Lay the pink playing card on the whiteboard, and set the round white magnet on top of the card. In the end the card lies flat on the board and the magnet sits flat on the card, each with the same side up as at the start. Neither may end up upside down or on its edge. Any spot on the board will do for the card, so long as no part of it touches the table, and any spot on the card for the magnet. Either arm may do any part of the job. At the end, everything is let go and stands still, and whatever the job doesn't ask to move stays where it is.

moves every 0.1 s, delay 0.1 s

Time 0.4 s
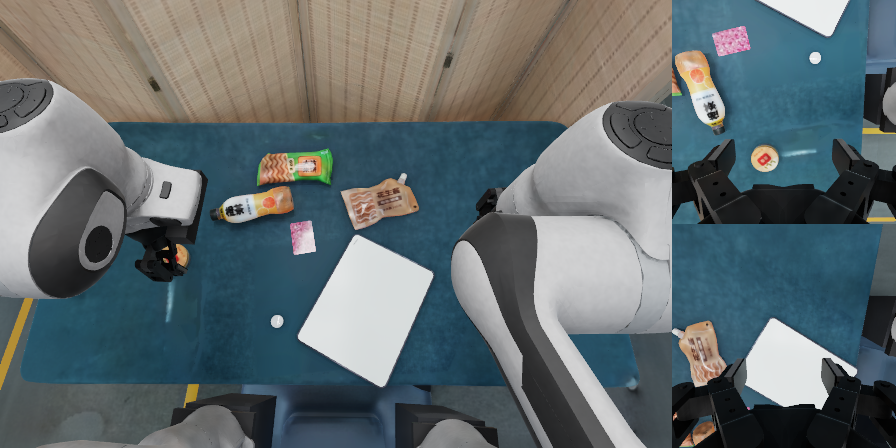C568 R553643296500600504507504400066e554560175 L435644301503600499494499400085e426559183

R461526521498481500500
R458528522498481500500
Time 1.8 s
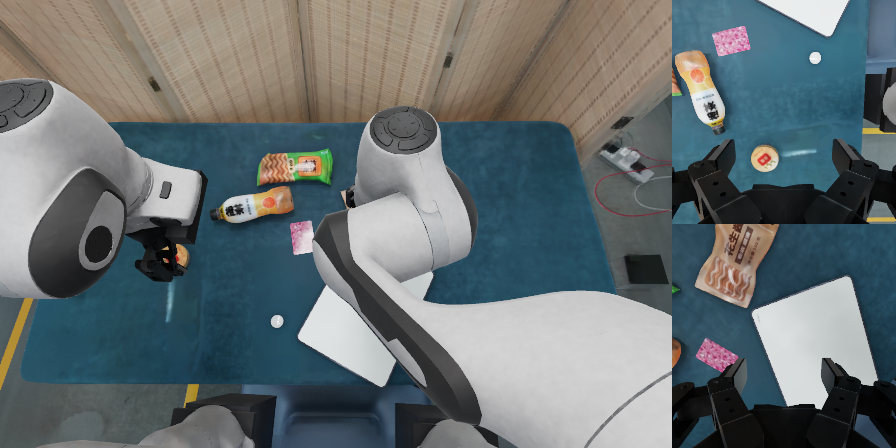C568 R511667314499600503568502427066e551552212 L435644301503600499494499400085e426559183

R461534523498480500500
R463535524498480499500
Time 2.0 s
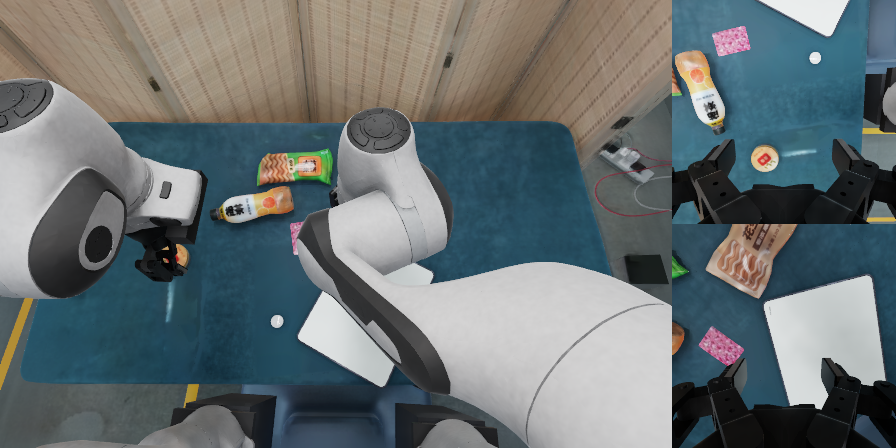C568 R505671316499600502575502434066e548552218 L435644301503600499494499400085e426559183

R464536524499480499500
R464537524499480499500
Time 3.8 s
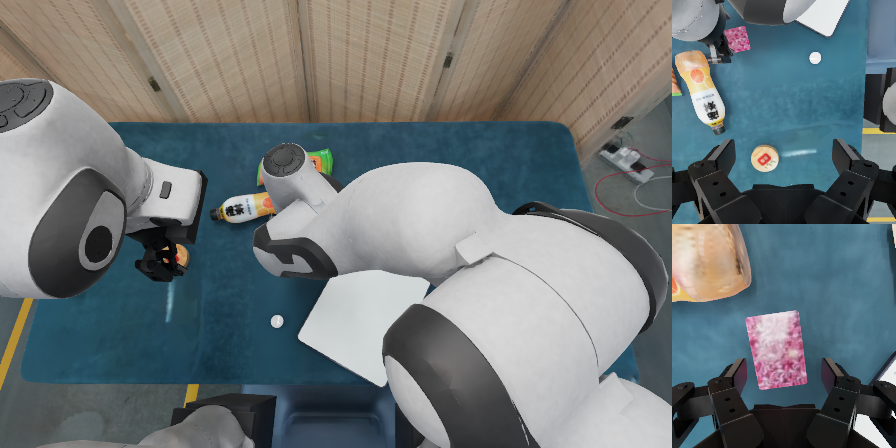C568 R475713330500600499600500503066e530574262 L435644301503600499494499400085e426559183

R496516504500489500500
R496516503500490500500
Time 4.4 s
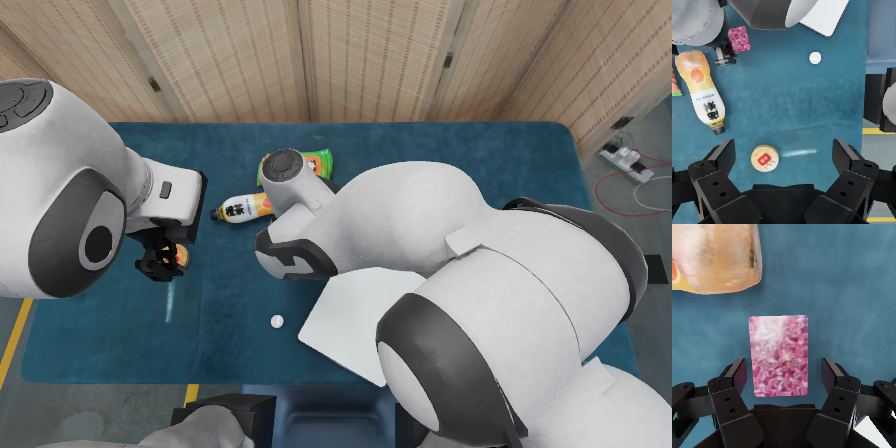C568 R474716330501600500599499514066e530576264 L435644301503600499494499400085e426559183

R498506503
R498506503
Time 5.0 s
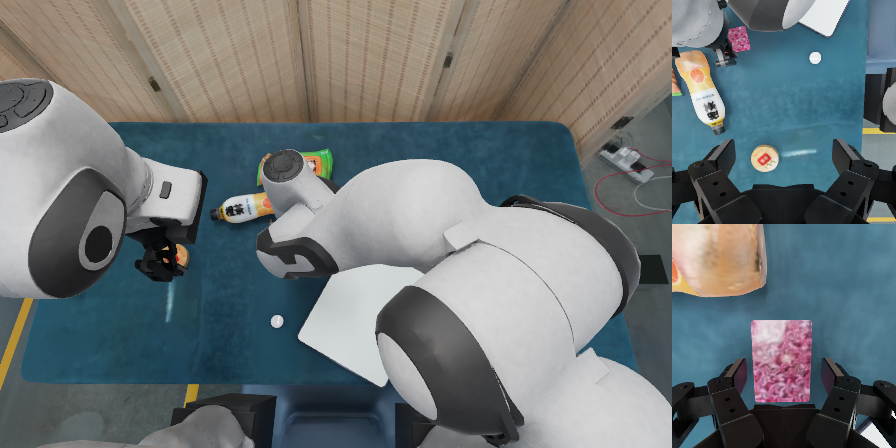C568 R474718331500600500599500516066e530577265 L435644301503600499494499400085e426559183

hold
hold
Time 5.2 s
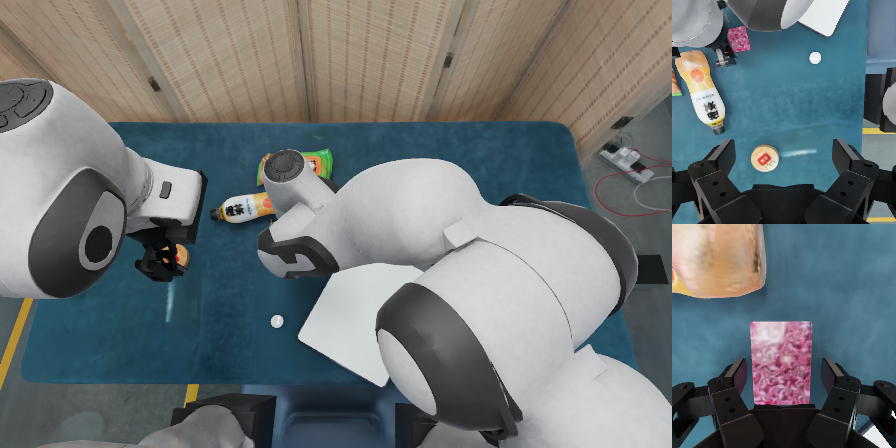C568 R474718331500600500599500516066e530578266 L435644301503600499494499400085e426559183

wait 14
R500500499
R499502499
R499503499
R498504499
R498505499
R498506499
R498506499
R498507499
R498507499
R498507499
R498507499
R498507499
R498507499
R499506500
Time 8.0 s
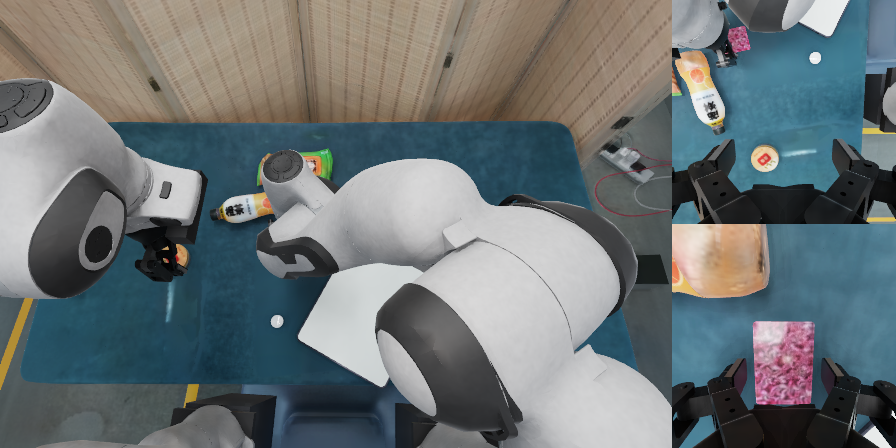C568 R473718331500600500599500517066e530578266 L435644301503600499494499400085e426559183

R499504502
R499502503
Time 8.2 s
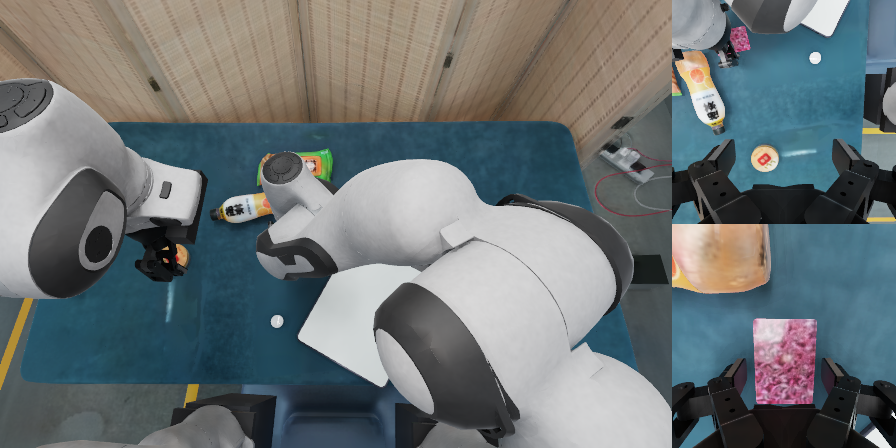C568 R473719330500600499599500517066e529578266 L435644301503600499494499400085e426559183

R499500504
R499499503
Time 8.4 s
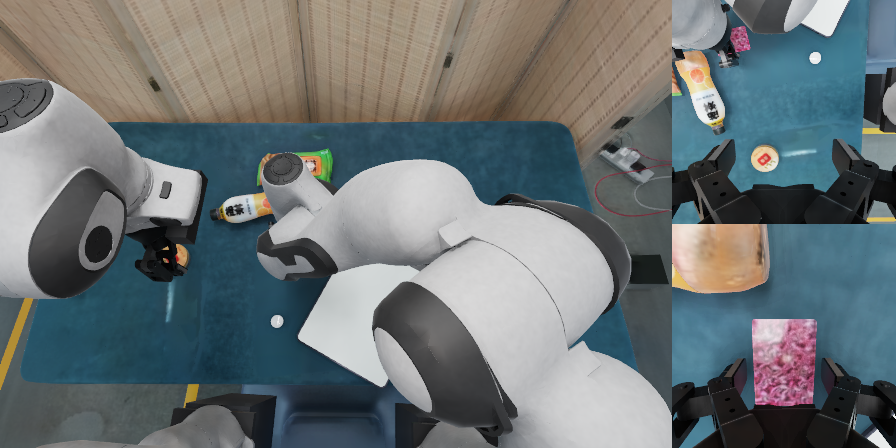C568 R473720330500600499599500516066e529578266 L435644301503600499494499400085e426559183

R499499503
R499499502
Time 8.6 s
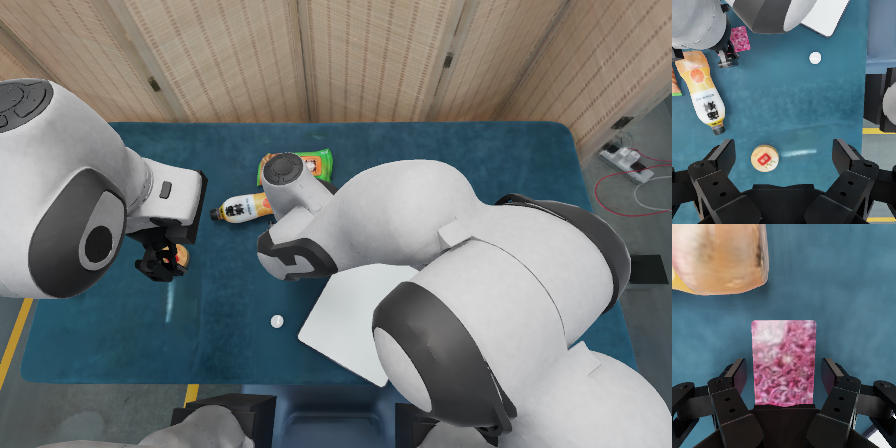C568 R473720331500600500599500516066e529578266 L435644301503600499494499400085e426559183

R499500502
hold
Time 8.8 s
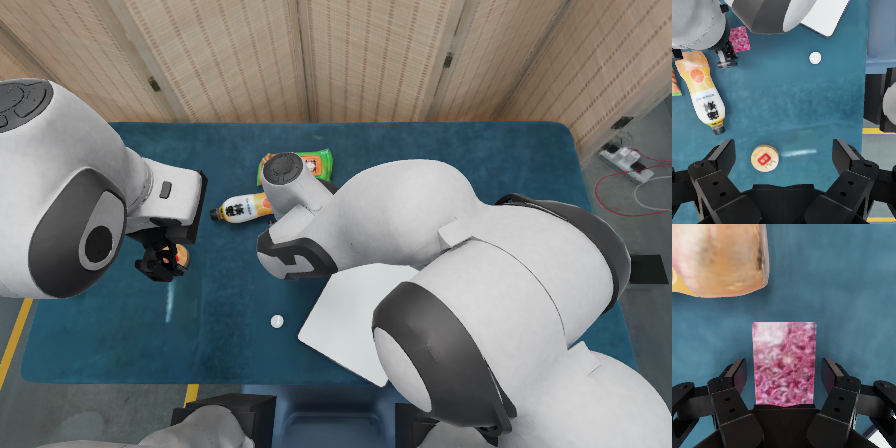C568 R473720331500600500599500516066e529578266 L435644301503600499494499400085e426559183

hold
hold
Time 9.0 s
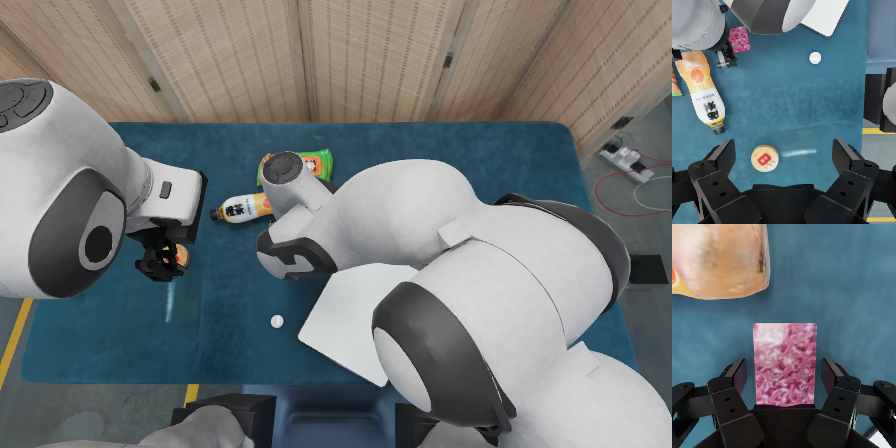C568 R473720331500600500599500516066e529579266 L435644301503600499494499400085e426559183

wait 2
R500500500500500500460
R500499500500500500460
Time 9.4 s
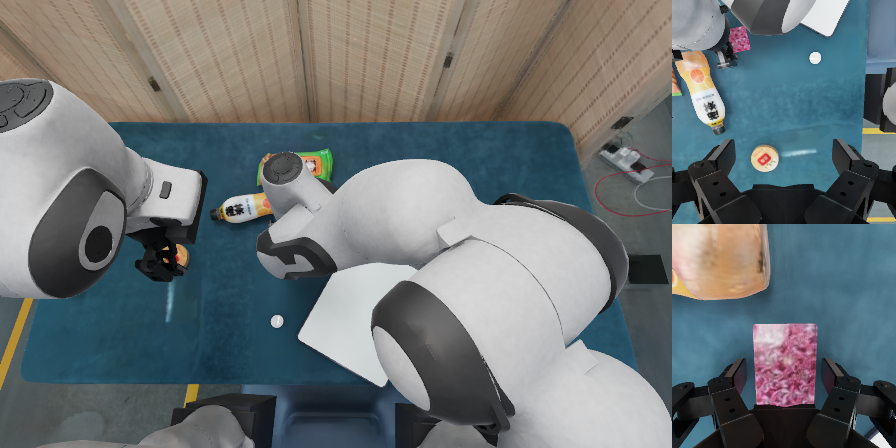C568 R473720331500600500599500516065e529579266 L435644301503600499494499400085e426559183

R500499499500500500460
R500499497500500500460
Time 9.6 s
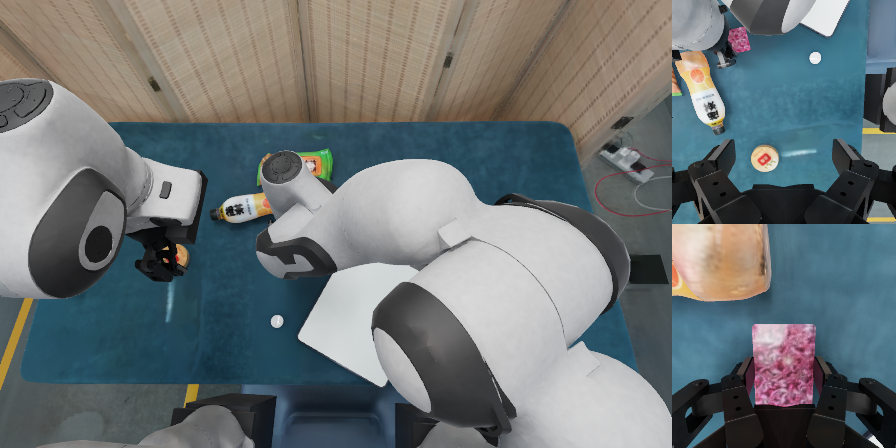C568 R473719332500600500599500516051e529578266 L435644301503600499494499400085e426559183

R501500497500500500460
R501499497500500500460
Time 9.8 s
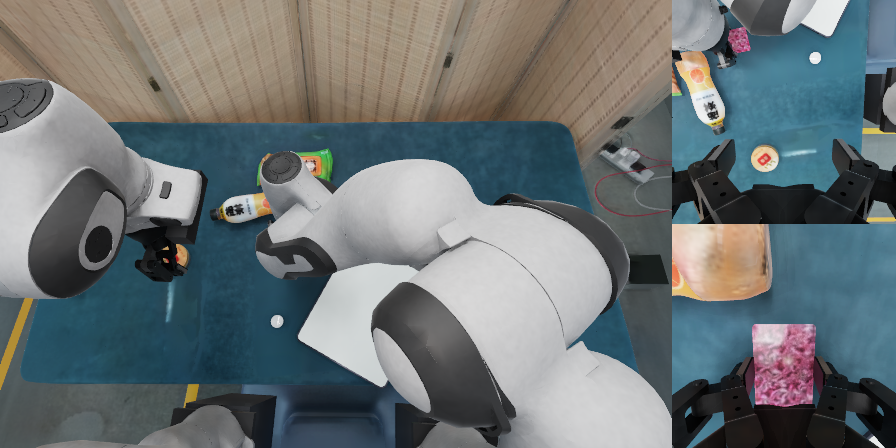C568 R472719332500600500599500516052e529579266 L435644301503600499494499400085e426559183

R501499497
R501499498
R501499498
R501499498
R504487489
R508474481
R514470468
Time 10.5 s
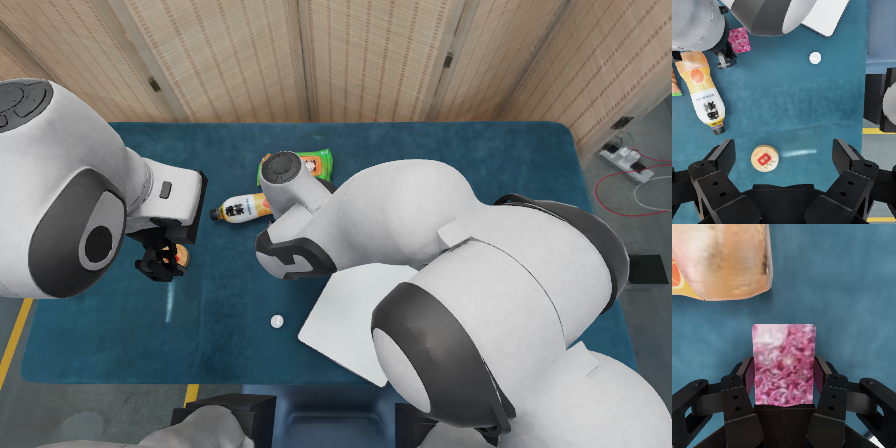C568 R473719331500600500599500516052e529578266 L435644301503600499494499400085e426559183

R519467456
R522469449
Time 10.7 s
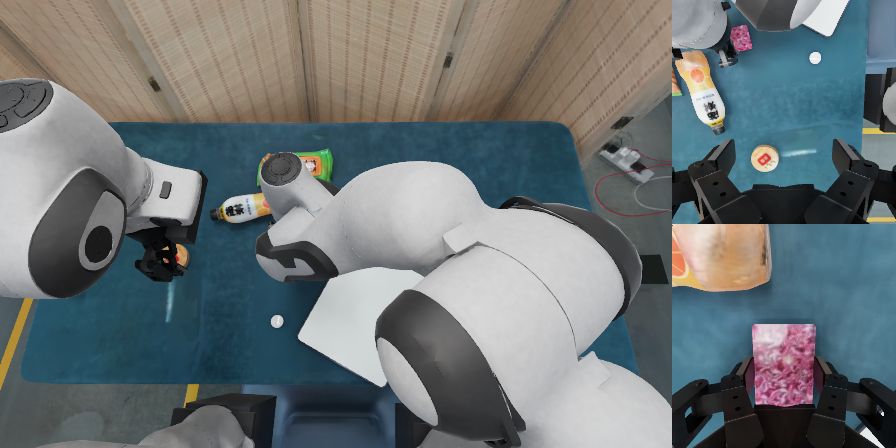C568 R474716329500600501599499517052e530576263 L435644301503600499494499400085e426559183

R524475444
R525480443
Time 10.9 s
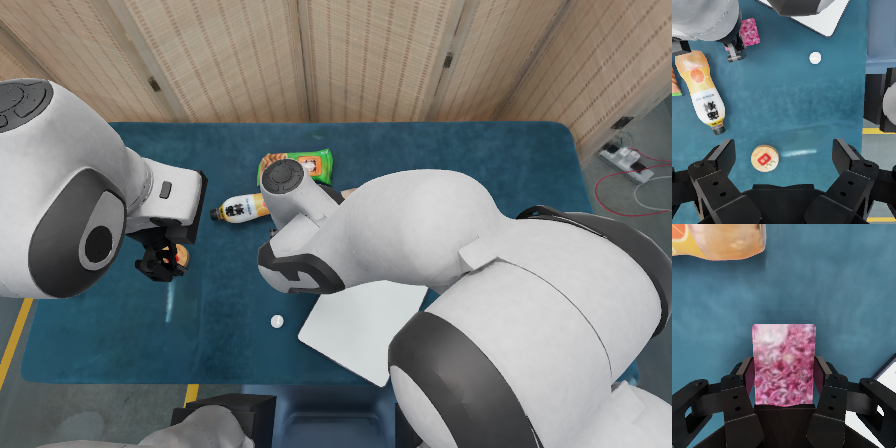C568 R476713323501600501599499517052e532571259 L435644301503600499494499400085e426559183

R525484444
R526488445
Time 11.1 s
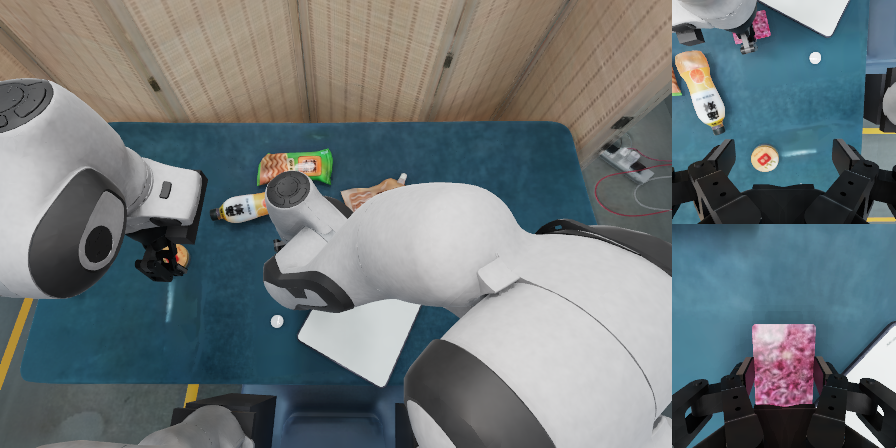C568 R479711316501600501598499517052e533567254 L435644301503600499494499400085e426559183

R526490446
R525491448
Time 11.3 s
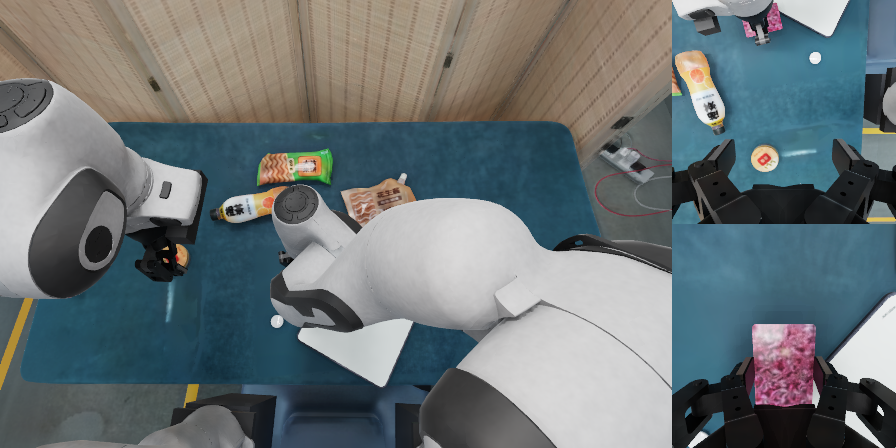C568 R482711309501600500598499517052e535564250 L435644301503600499494499400085e426559183

R525493448
R525494448
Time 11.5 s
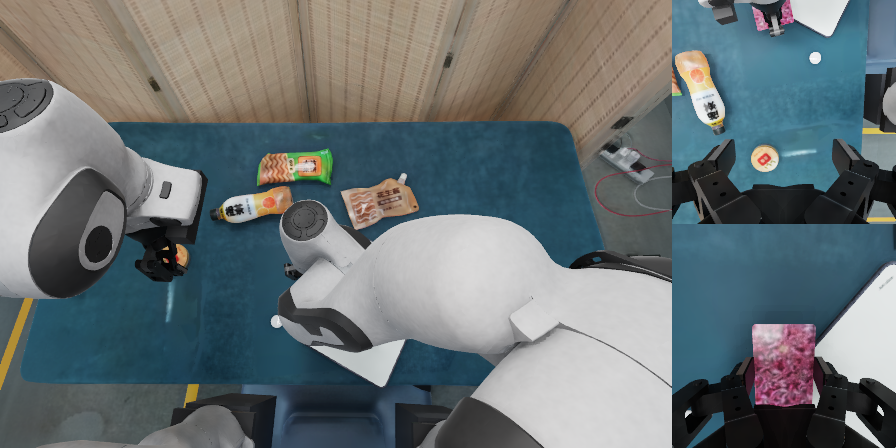C568 R485711304501600500598499517052e536563248 L435644301503600499494499400085e426559183

R525496449
R524499453
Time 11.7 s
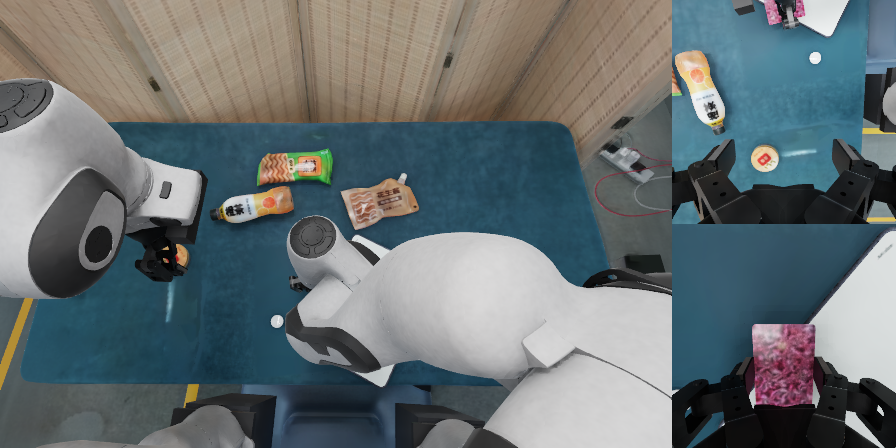C568 R488711296501600499598500518052e537560243 L435644301503600499494499400085e426559183

R522500459
R519501466
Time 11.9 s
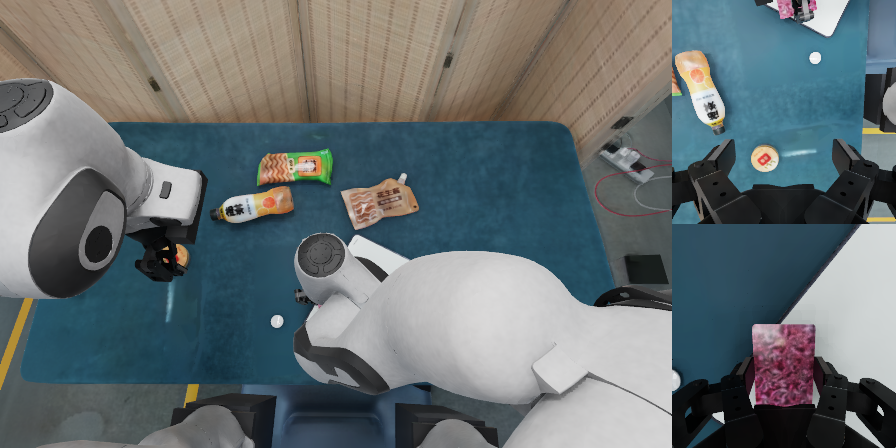C568 R491712289500600499598500518052e538559241 L435644301503600499494499400085e426559183

R516500472
R513499478
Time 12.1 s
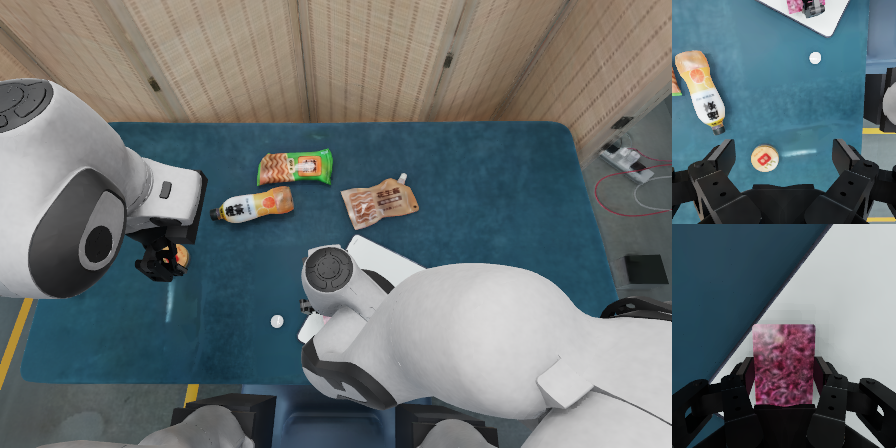C568 R493714285500600499599500517052e538558239 L435644301503600499494499400085e426559183

R511500483
R509501487
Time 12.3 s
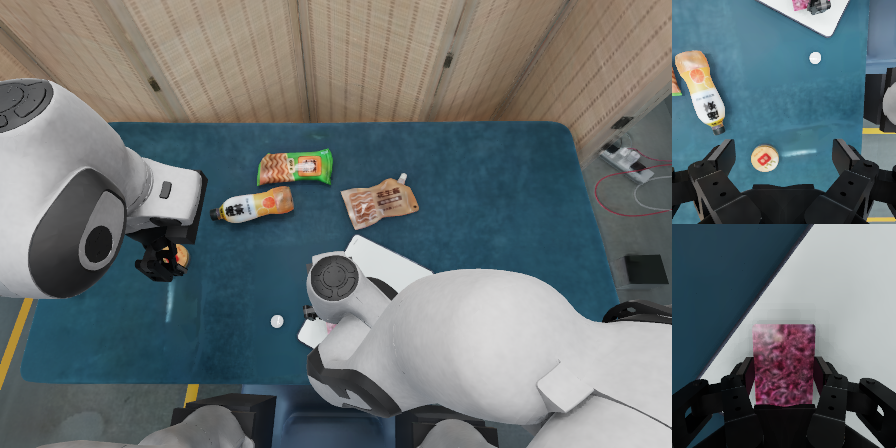C568 R495715282500600499599500517052e538558239 L435644301503600499494499400085e426559183

R508501489
R507503491
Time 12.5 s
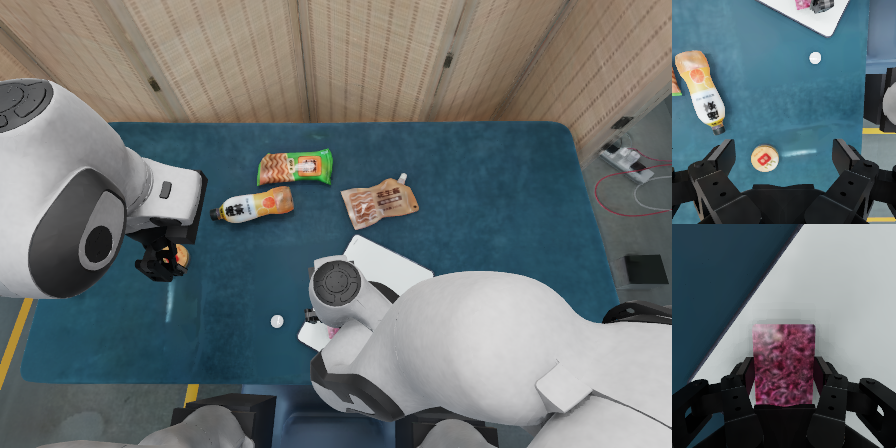C568 R495715281500600499599500516052e538558239 L435644301503600499494499400085e426559183

R507504492
R507506492
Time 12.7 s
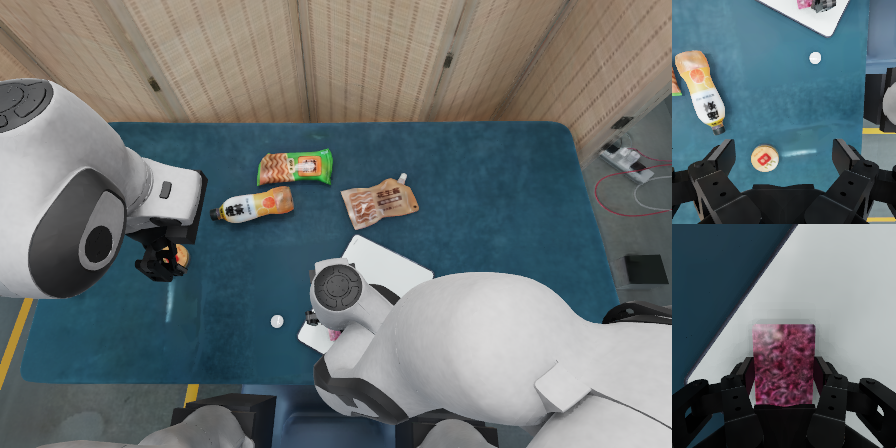C568 R496716280500600500599500516052e538558239 L435644301503600499494499400085e426559183

R506506493
R505505494
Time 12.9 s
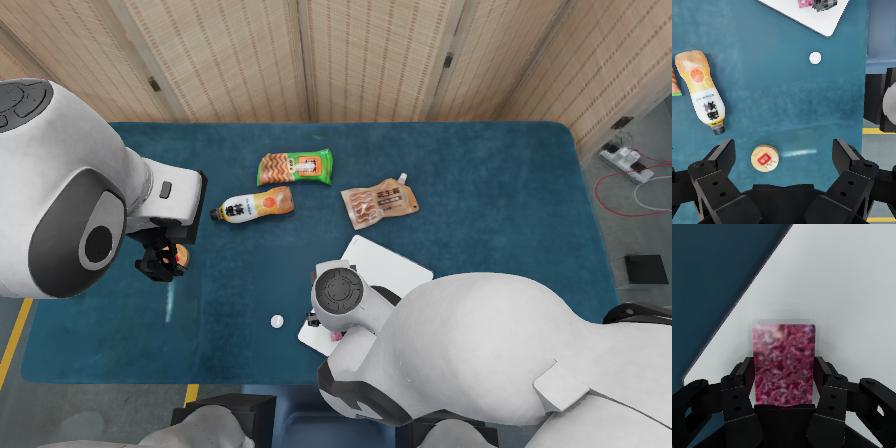C568 R496716279500600500599500516052e538558239 L435644301503600499494499400085e426559183

R503504495
R503503496
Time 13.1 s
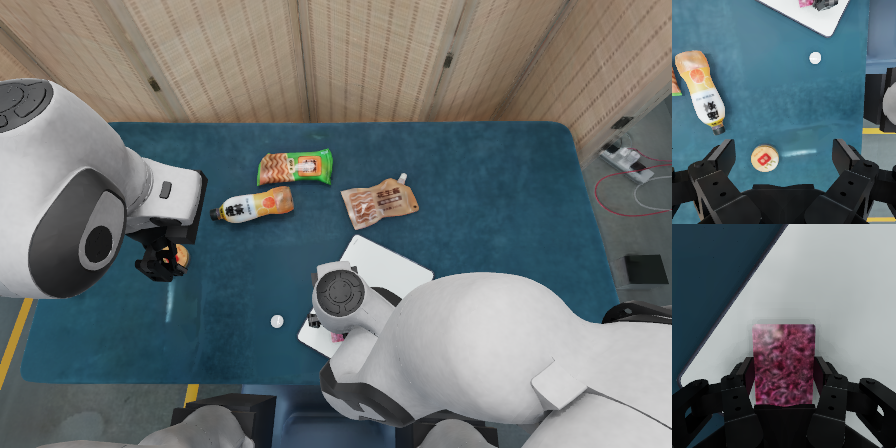C568 R497716279500600500599500516052e538558239 L435644301503600499494499400085e426559183

R503503496
R503503496
R502503496
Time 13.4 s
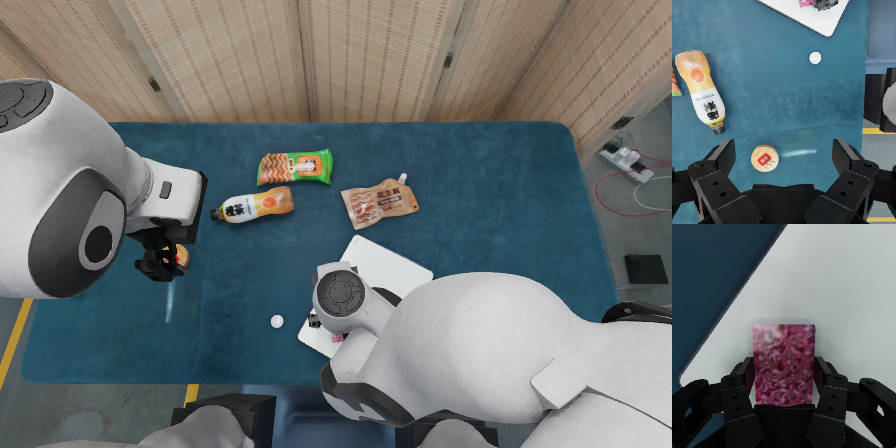C568 R497717279500600500599500516052e538558239 L435644301503600499494499400085e426559183

R502502497
hold
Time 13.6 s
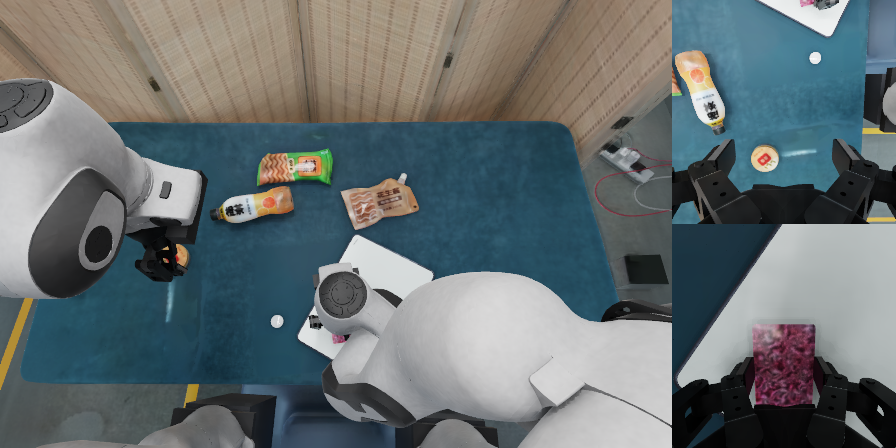C568 R497717278500600500599500516052e538558239 L435644301503600499494499400085e426559183

hold
hold
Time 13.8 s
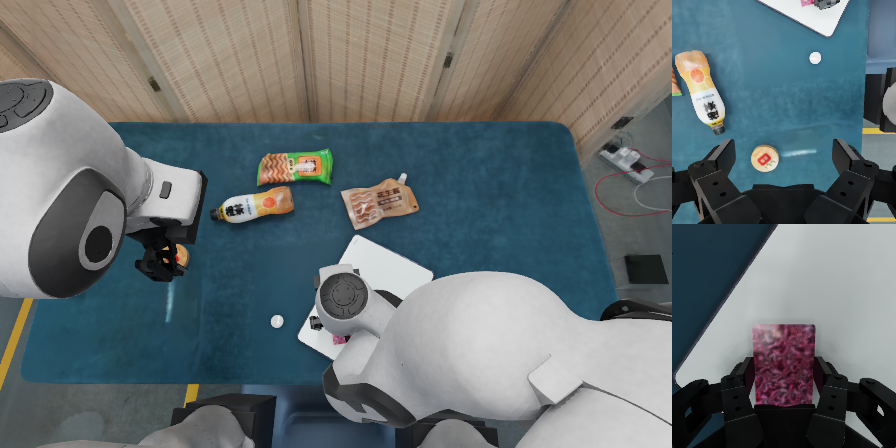C568 R498717278500600500599500516052e538558240 L435644301503600499494499400085e426559183

hold
R500499501500500500534
R500499501500500500534
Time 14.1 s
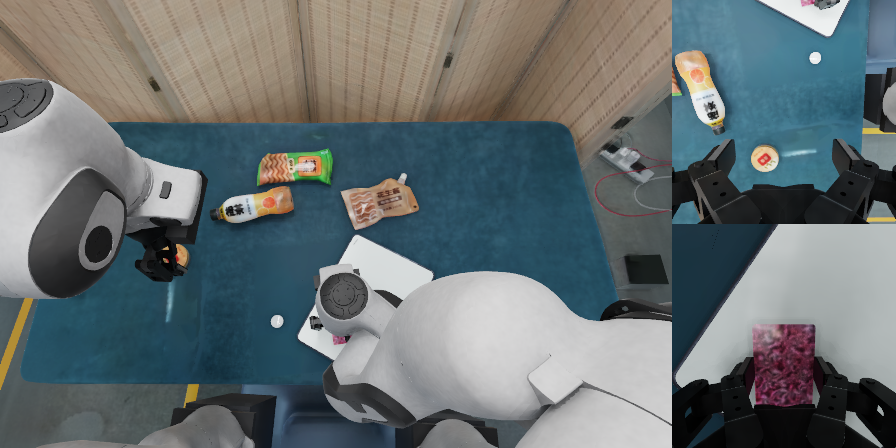C568 R498717278500600500599500516052e538558240 L435644301503600499494499400085e426559183

R500498501500500500534
R500496501500500500525
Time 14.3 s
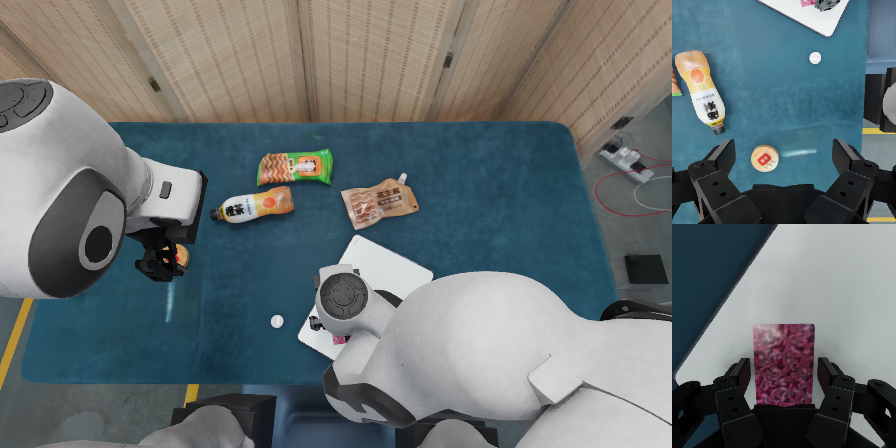C568 R498717278500600500599500516066e538558240 L435644301503600499494499400085e426559183

R490485501500500500513
R480474502
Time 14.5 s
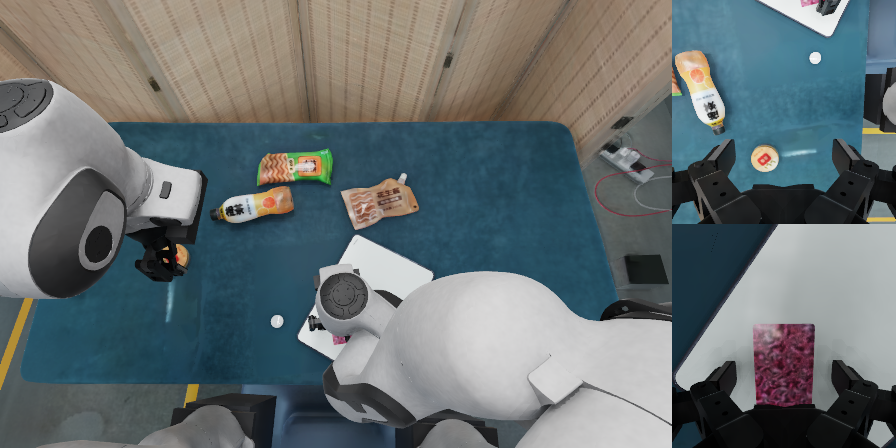C568 R498717278500600500599500516084e538558240 L435644301503600499494499400085e426559183

R468471503
R461472505
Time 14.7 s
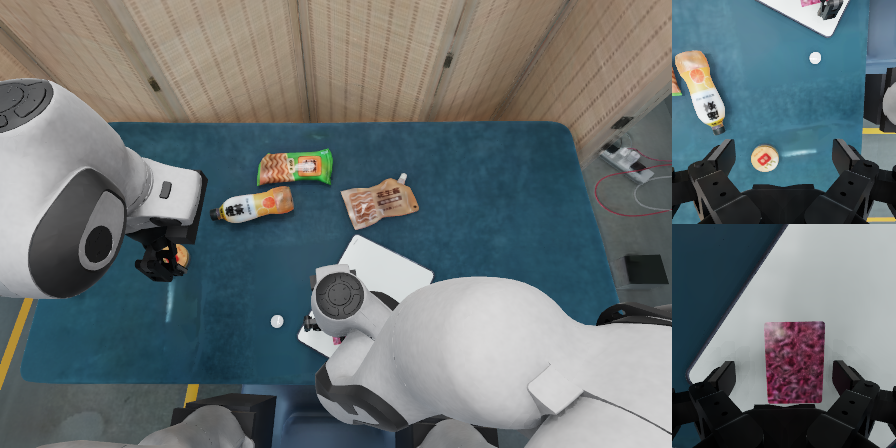C568 R494716277498600499599502514085e537558238 L435644301503600499494499400085e426559183

R458476506
R455485504
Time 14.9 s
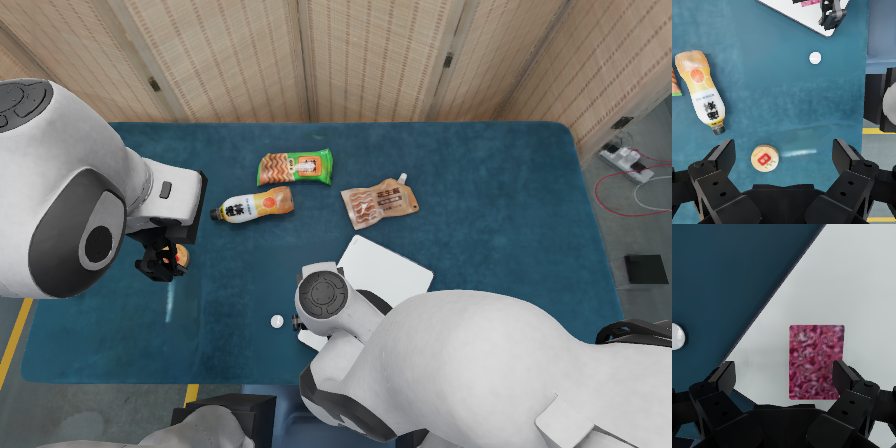C568 R488712278498600500599501516085e537557235 L435644301503600499494499400085e426559183

R452492503
R451498502
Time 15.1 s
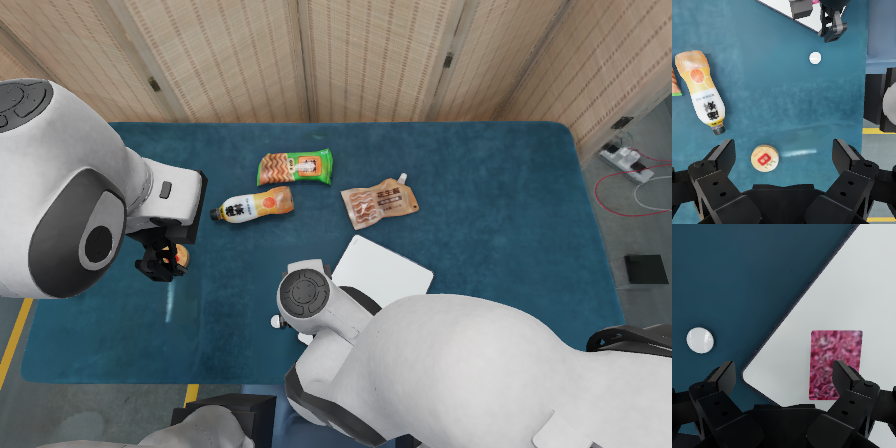C568 R482709278498600502599501516085e536557235 L435644301503600499494499400085e426559183

R453507501
R459514502497500498500
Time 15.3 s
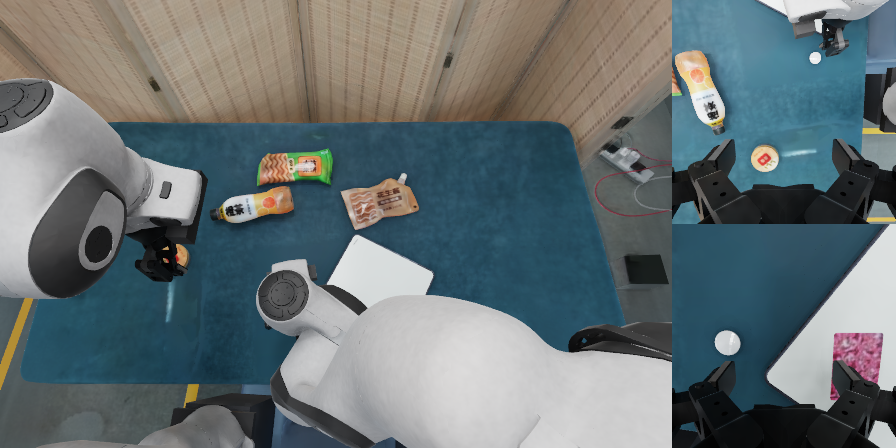C568 R475708278498600502599501516085e534558235 L435644301503600499494499400085e426559183

R466517503497500498500
R473517504497500498500
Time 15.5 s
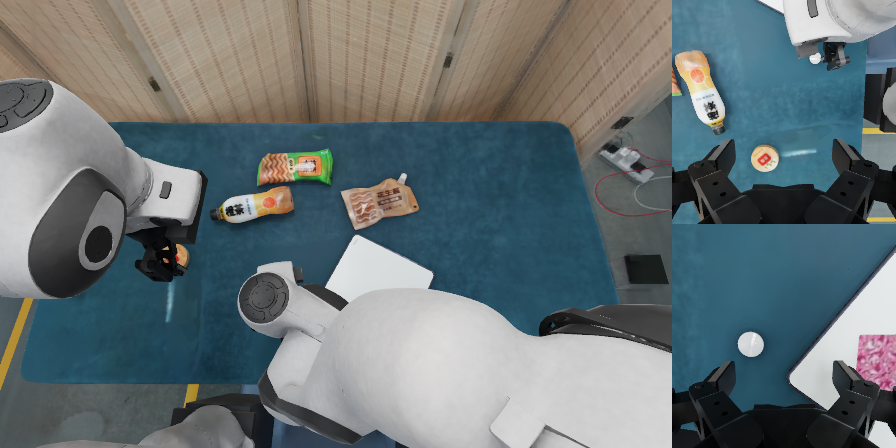C568 R468709277498600502599501516085e532559238 L435644301503600499494499400085e426559183

R479514505
R485512505
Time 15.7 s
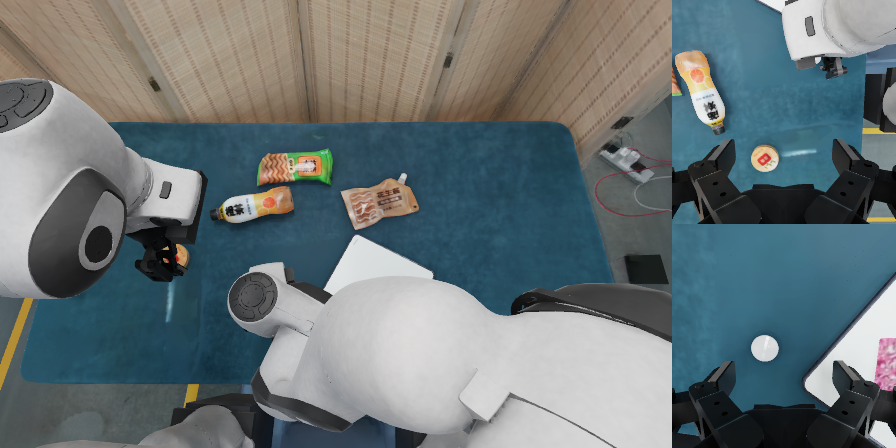C568 R465712277498600501599502516085e529562241 L435644301503600499494499400085e426559183

R489510504
R492510504
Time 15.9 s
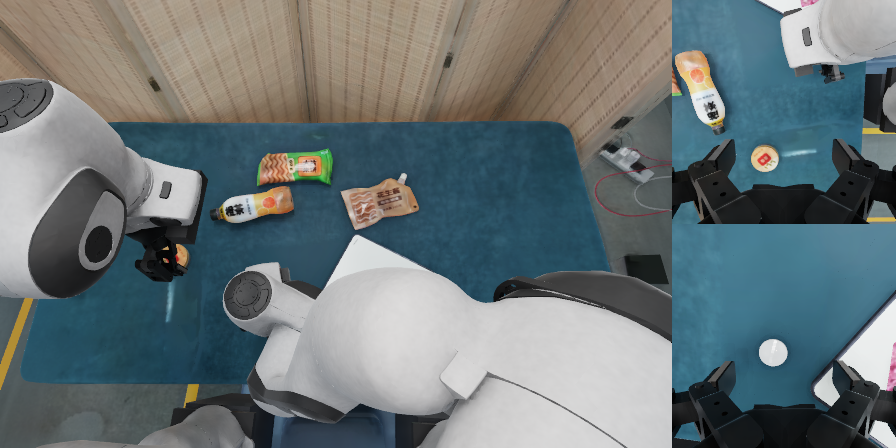C568 R463713278498600500599502516085e528563243 L435644301503600499494499400085e426559183

R492509503
R492509503
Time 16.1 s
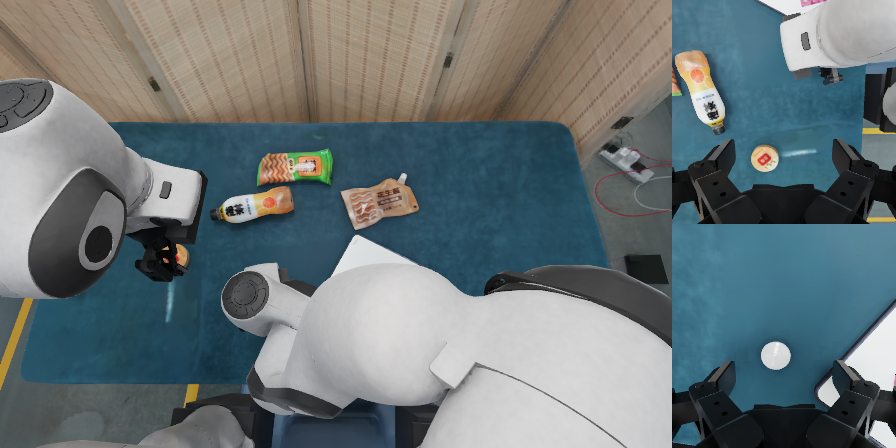C568 R462715278499600500599501516085e526564245 L435644301503600499494499400085e426559183

R492509503
R492508504
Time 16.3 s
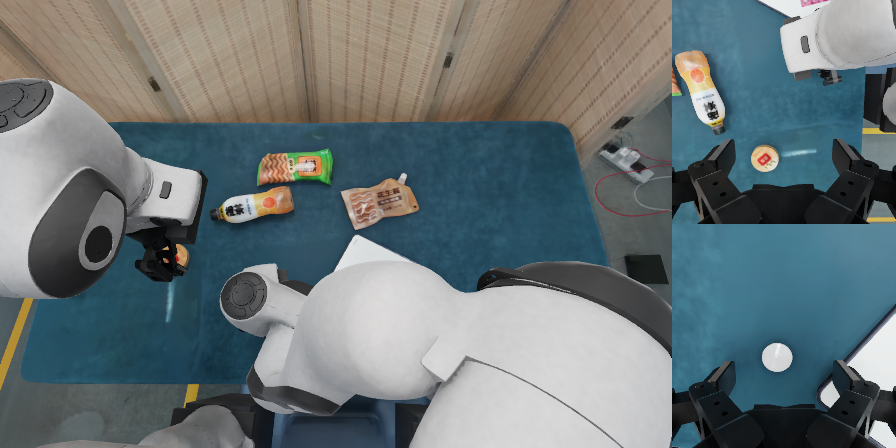C568 R462716278499600500599501516085e526565246 L435644301503600499494499400085e426559183

R493505504
R494503504
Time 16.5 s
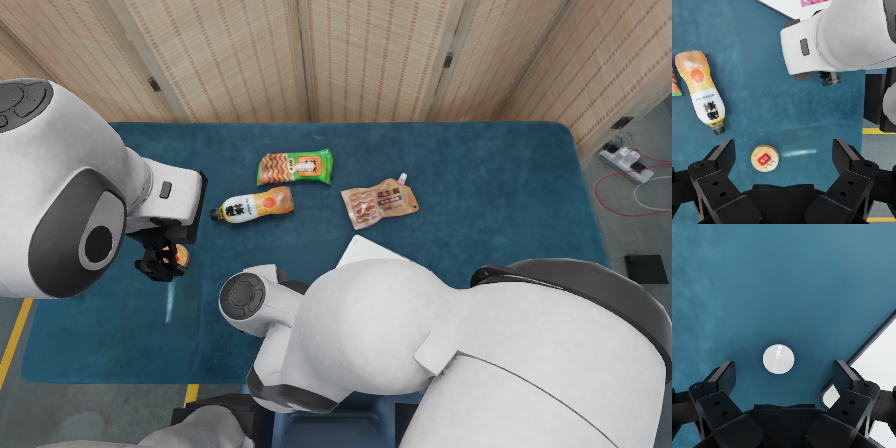C568 R461718278500600499599500516085e525566246 L435644301503600499494499400085e426559183

R494501504
R495500504
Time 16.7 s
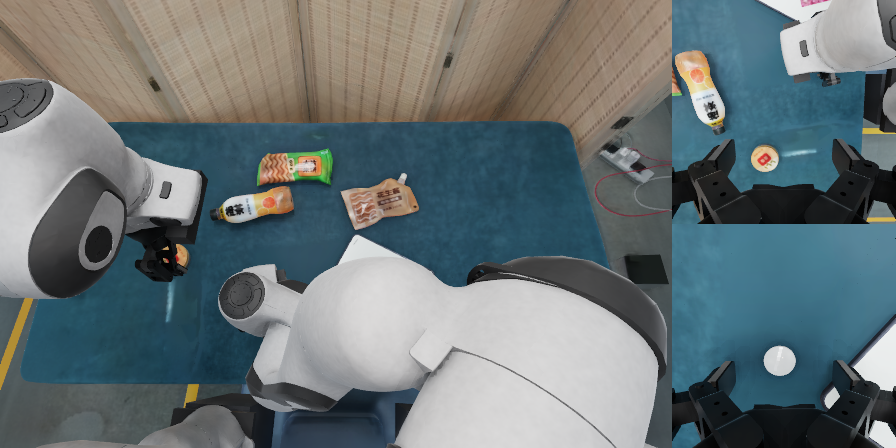C568 R461718278500600499599500516085e524566247 L435644301503600499494499400085e426559183

R495500503
R496500503
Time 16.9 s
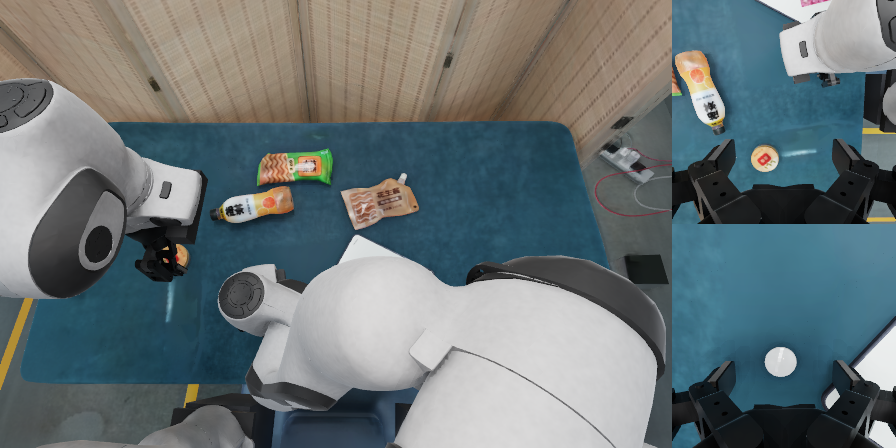C568 R461718278500600500599500516085e524566247 L435644301503600499494499400085e426559183

R498501502
hold
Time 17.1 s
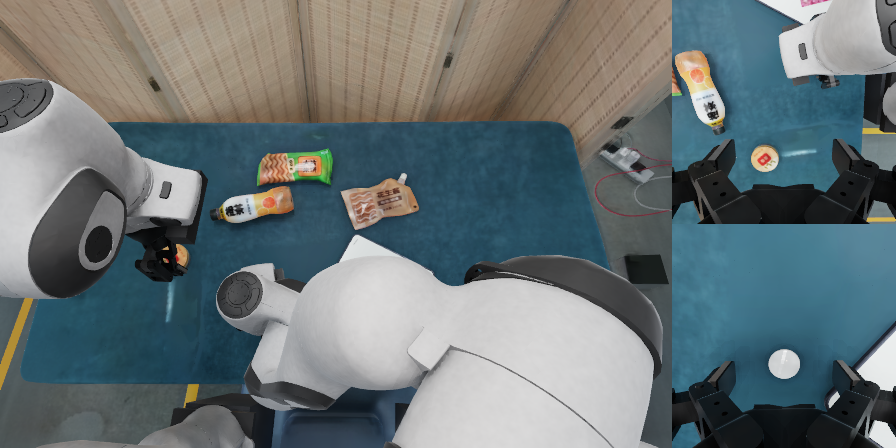C568 R460718278499600500599501516085e524566247 L435644301503600499494499400085e426559183

hold
hold
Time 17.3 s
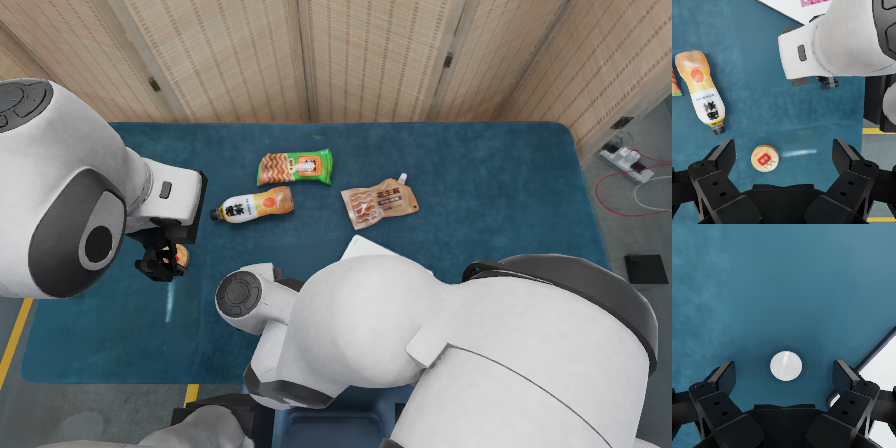C568 R460718279499600500599501516085e524567247 L435644301503600499494499400085e426559183

hold
hold
